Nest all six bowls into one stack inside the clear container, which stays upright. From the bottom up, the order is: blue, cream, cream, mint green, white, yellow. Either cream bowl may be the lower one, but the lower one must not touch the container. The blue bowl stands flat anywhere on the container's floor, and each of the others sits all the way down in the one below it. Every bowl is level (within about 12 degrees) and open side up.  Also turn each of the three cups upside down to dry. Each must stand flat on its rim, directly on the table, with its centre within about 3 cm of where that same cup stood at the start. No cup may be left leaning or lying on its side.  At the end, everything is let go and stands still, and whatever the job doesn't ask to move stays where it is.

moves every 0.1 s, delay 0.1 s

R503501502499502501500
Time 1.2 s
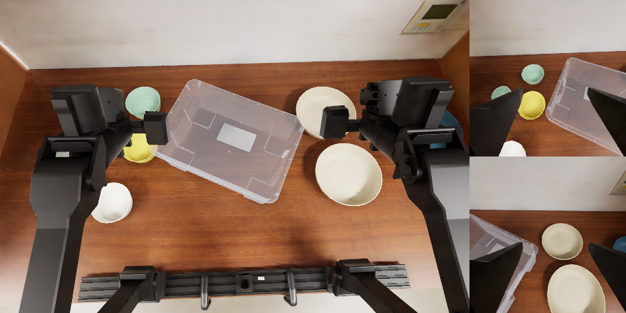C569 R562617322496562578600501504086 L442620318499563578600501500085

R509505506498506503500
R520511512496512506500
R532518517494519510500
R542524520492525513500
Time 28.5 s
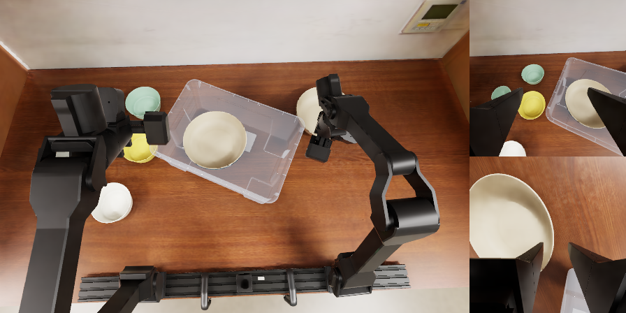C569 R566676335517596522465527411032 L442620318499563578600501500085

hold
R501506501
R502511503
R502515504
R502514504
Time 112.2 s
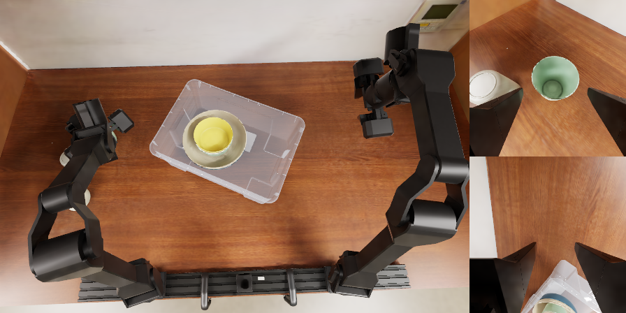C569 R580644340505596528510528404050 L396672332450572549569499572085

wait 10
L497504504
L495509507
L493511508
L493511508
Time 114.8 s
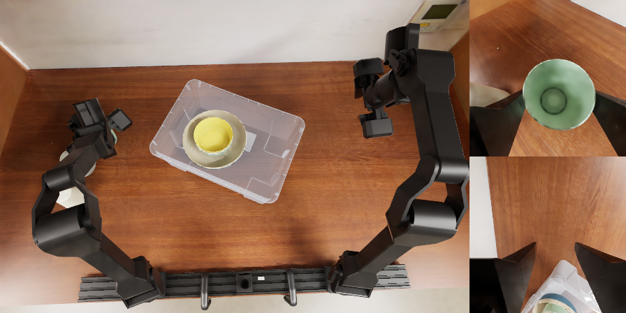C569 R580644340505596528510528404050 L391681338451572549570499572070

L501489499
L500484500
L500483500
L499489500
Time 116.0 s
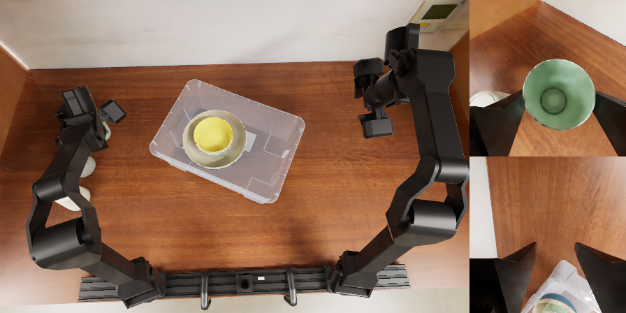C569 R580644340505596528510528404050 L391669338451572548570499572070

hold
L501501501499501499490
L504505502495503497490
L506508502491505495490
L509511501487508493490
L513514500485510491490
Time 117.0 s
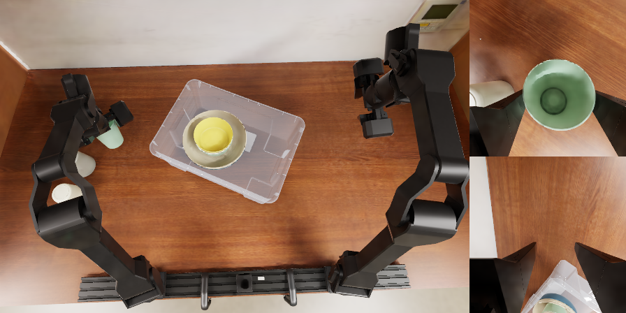C569 R580644340505596528510528404050 L398675336476592529582503557070

L515504492488507489490
L512502494491505491490
L507501496495503495490
L503501499498502498490
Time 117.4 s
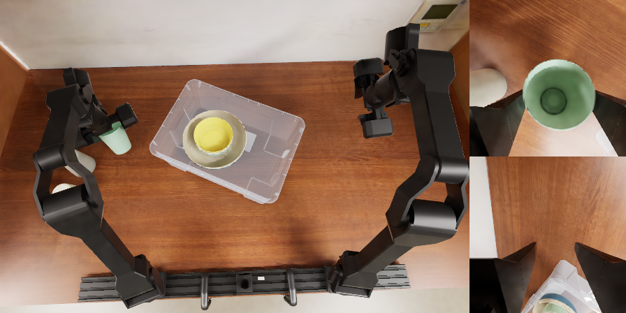C569 R580644340505596528510528404050 L404676333491598516587500549070

hold
hold
hold
hold
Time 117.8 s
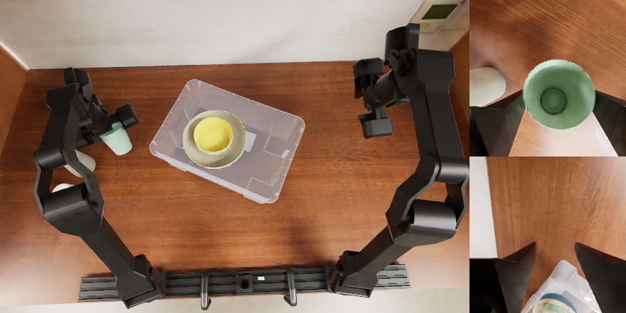C569 R580644340505596528510528404050 L404677333492599515587500548070

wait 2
L499505500
L499511500
L497511505502500501490
L495508510504500502490
L493506512505500503490
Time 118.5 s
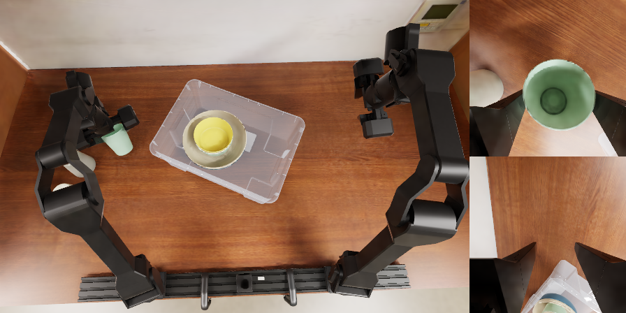C569 R580644340505596528510528404050 L403680335491598517588500548070

L494505510504499503490
L495507508504499503490
L495510508505500503490
L494512509505500503490
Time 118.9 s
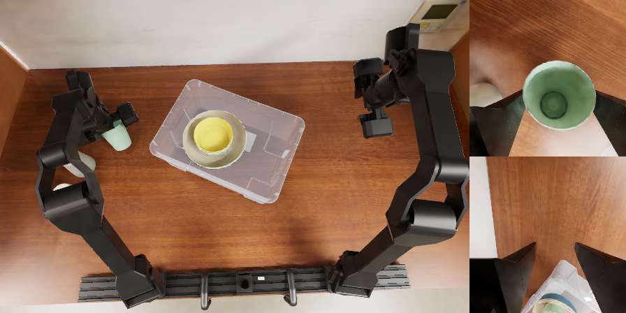C569 R580644340505596528510528404050 L401681339487596525588500548070

L496512507503500502490
L497514505503500502490
L497516505504500502490
L496518505504500502490
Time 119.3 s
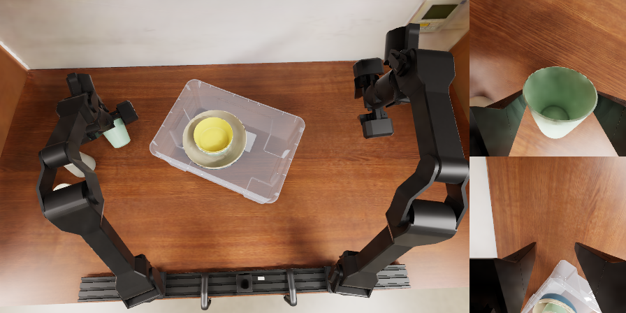C569 R580644340505596528510528404050 L399684344482593533587499549070

L498515503
L499509501503500502518
L500504499505500503518
L499503499506500504514
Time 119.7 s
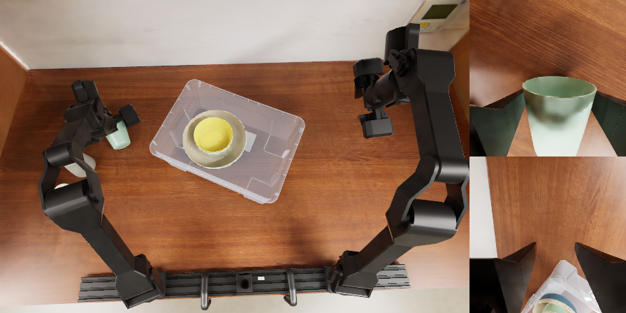C569 R580644340505596528510528404050 L398689344480591537587499549081

L499500500506500504500
L502500495507500504500
L505501489508500504500
L506502487508499504500
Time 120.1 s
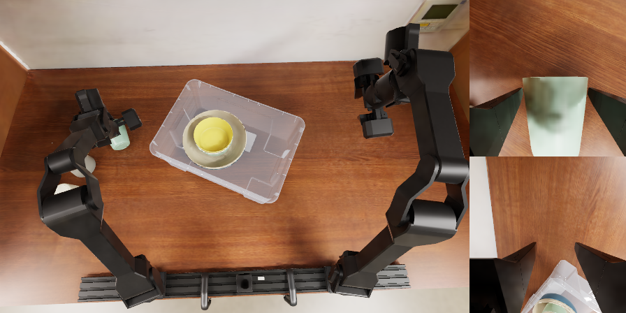C569 R580644340505596528510528404050 L398689343476586545588499548086

L506501487508499505500
L507502487508500505490
L507502487509500505490
L507500487509500504500
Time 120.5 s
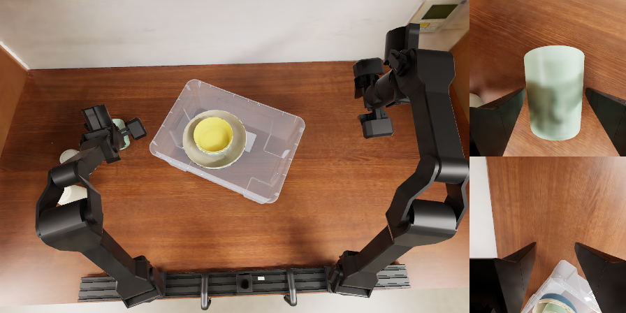C569 R580644340505596528510528404050 L401690339470578555588500548075

L505501490506500503506
L502500495503500501469
L501500500501500501469
L500500500500500500482
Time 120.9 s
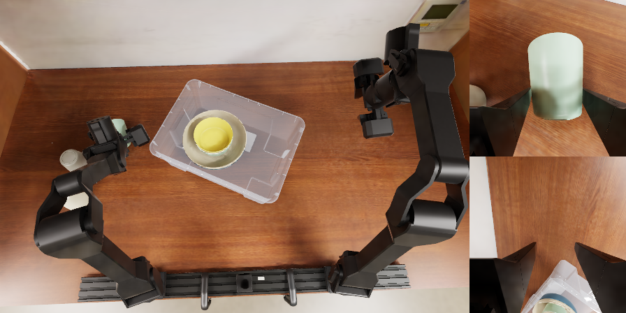C569 R580644340505596528510528404050 L403690336467572561588499548061

L500500499500500500488
L500500499500500500488
L500501499499499500488
L500494500
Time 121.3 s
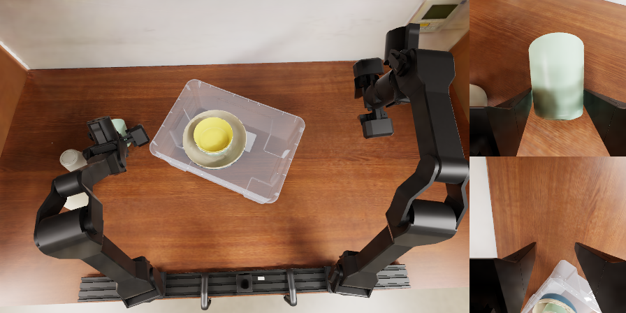C569 R580644340505596528510528404050 L403690336467572561588500548058

L500488500
L500484500
L500485499
L500485499
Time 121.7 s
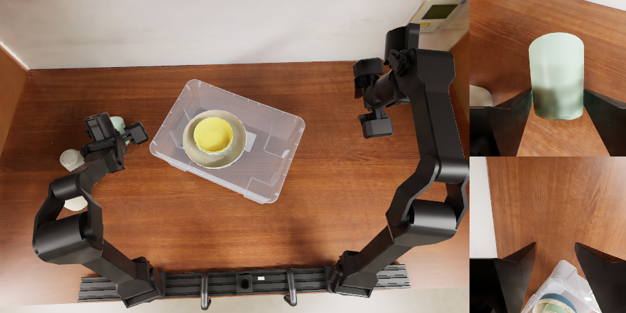C569 R580644340505596528510528404050 L403686336467573560588500548058

L500491500
L499490500
L500487499
L500484500
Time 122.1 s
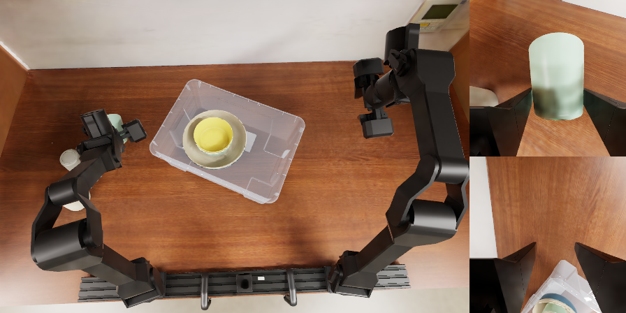C569 R580644340505596528510528404050 L403681335467573560588500548058

L500484500
L499484500
L500490500
L500497500493515513490
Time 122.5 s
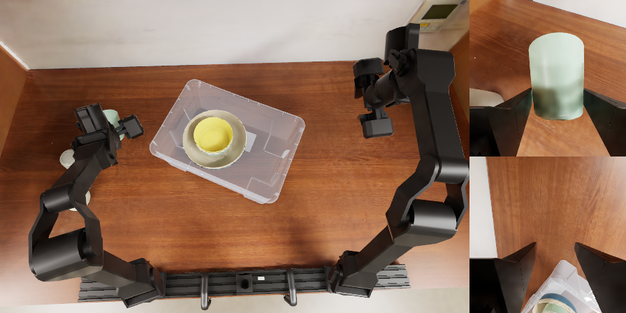C569 R580644340505596528510528404050 L403675336467573560588500548058

L500500500486530527490
L500501499481538534490
L500500500481538534490
L500499500482537533490
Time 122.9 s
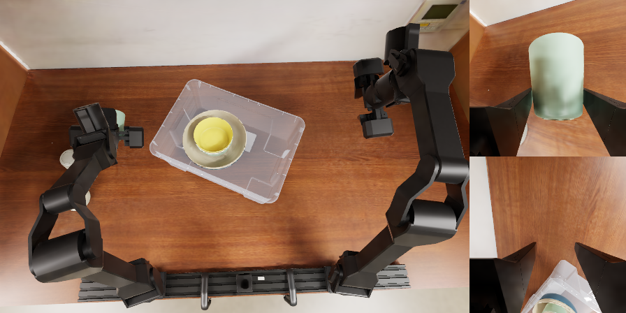C569 R580644340505596528510528404050 L402675335467573560593536507058

L500499500482538533490
L501500500482538533490
L500500500482538533490
L501500500482537533490
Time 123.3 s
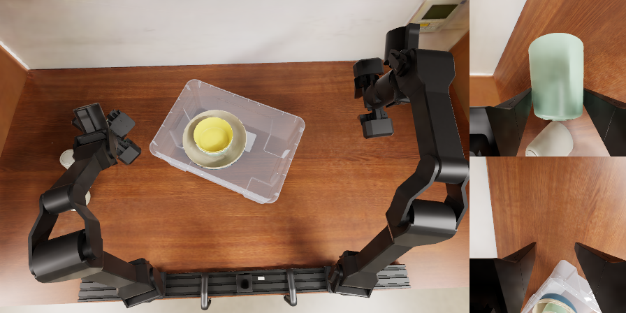C569 R580644340505596528510528404050 L401674336468573560557566451058

L500499500482537534490
L500500500482537534490
L499500500482537534490
L500500499481538533490
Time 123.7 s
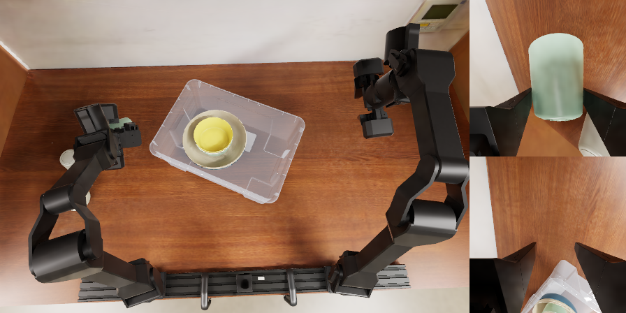C569 R580644340505596528510528404050 L401673337468573560491561421058

L500500499481537533490
L500499500489522520490
L500500500497507507490
hold
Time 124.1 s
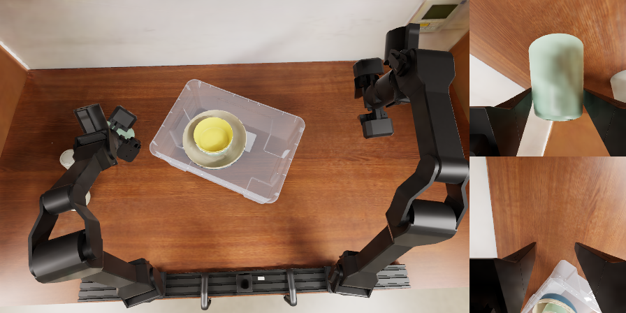C569 R580644340505596528510528404050 L402673338468574559441534426058

hold
hold
hold
L495501501499501504490
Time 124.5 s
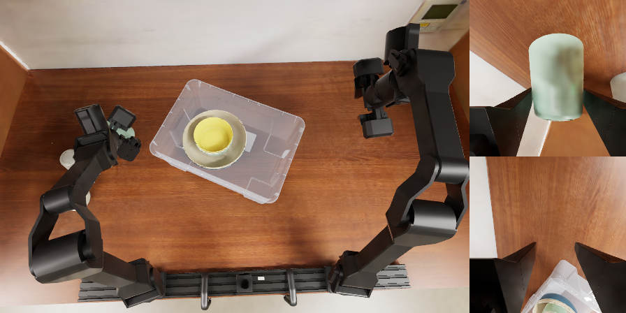C569 R580644340505596528510528404050 L402673338468573560443535426058

L486505504498502513490
L475508507497503524490
L471509505495503529490
L474508502494502527490
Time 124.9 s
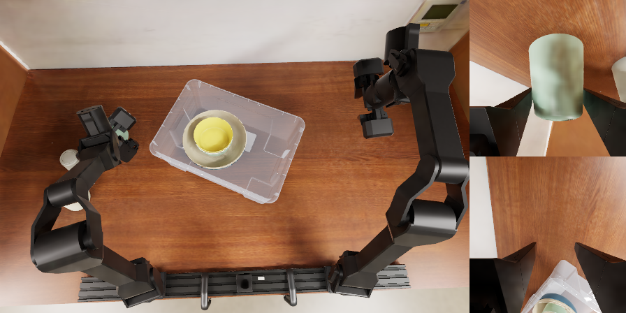C569 R580644340505596528510528404050 L395675340454567559434519428058

L483506500496500518490
L492503500498500508490
L498501500
hold
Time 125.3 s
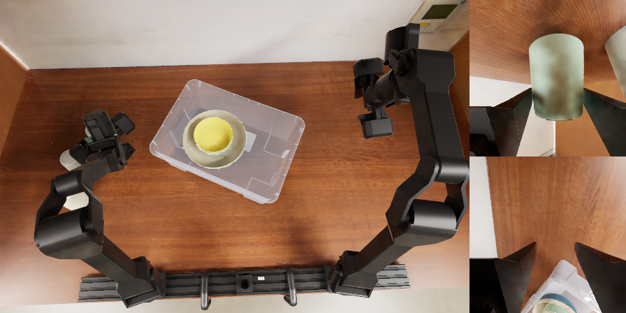C569 R580644340505596528510528404050 L390676340442558557430500428058

hold
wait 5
L500506500
L500512500
L501513500
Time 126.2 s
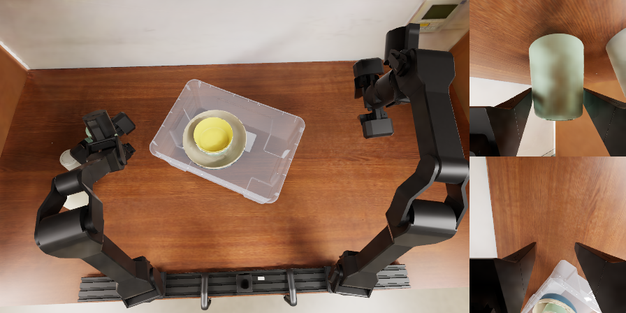C569 R580644340505596528510528404050 L390678340442558557430500428058

L501506500500500500514
L500502500500500500511
L501501500500500500509
hold
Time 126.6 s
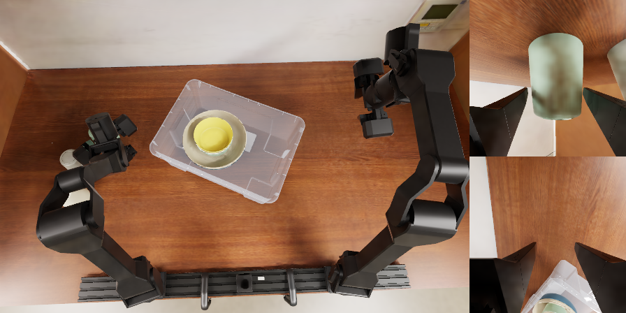C569 R580644340505596528510528404050 L390680340442558557430500429069

hold
hold
hold
hold
L499494499500499500520
